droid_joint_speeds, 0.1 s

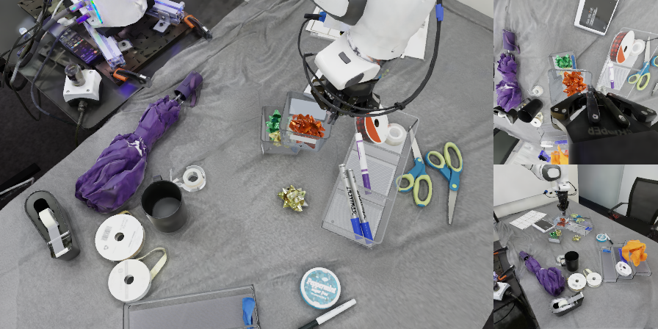R joints 20 35 -21 -93 9 121 58, 659 17 184, -10 -7 -99, 88 46 -13, 3. Camera 832 -431 847, -31 34 -89, 75 66 0

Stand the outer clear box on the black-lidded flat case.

[0.18, -0.02, 0.04, -0.03, 0.00, -0.01, 0.35, 1.00]
